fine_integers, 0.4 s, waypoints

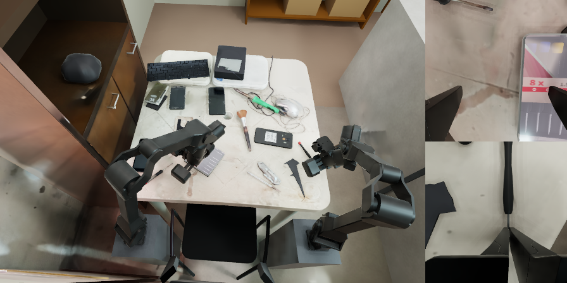R 290 -353 14, 32 18 -93, 47 -88 -1, 0. L 240 133 41, -2 19 -98, 83 -54 -12, 86. Camera -116 45 866, 50 1 -87, 3 -100 0
29032,-35301,1402,-29044,-7188,-5499,14,23960,13263,4077,-26086,-14028,-1045,8585

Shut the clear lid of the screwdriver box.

28943,-35197,1208,-29042,-7294,-5363,0,23891,13309,3311,-26064,-14053,-1040,8600
